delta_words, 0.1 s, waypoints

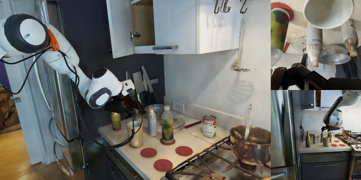R -29 362 955, 41 75 52, -79 0 62, 88. Camera 565, -2 25 97, 100 9 0

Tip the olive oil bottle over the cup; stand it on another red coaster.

R left 65 down 2 away 13 tipnear 1 ccw 2
